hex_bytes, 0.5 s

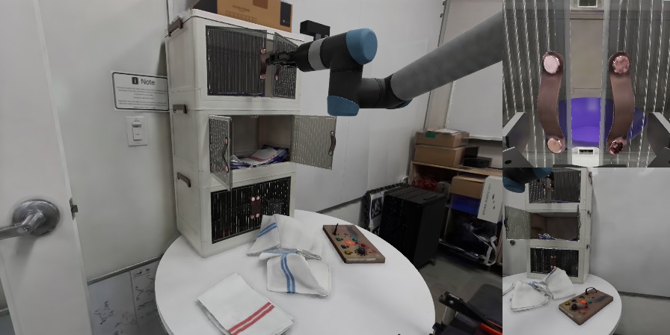R 86 -141 832, -58 0 81, 81 -1 58, 85. Camera 538, 0 23 97, 100 -1 0

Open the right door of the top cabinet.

8048C581F9CE7FC801406
